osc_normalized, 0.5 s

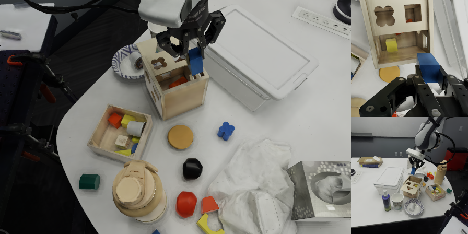R 591 24 228, 17 7 -98, 95 25 18, 29. Camera 530 -327 612, 2 46 -89, 100 -6 0

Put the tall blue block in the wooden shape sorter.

[-0.026, 0.065, -0.064, -0.001, -0.019, 0.062, 1.00]
